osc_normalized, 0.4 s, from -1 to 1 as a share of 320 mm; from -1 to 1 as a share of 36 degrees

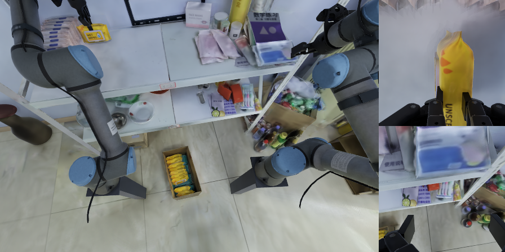R 378 -493 1180, 49 -1 -87, -1 -100 1, 87. L 753 491 1088, 0 0 -100, 99 14 0, 22. Camera -180 -3 1691, 45 -2 -89, -5 -100 0

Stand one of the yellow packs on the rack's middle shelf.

[0.000, 0.000, 0.000, 0.000, 0.000, 0.000, -0.99, 0.001, -0.005, 0.004, 0.000, 0.000, 0.000, 1.00]
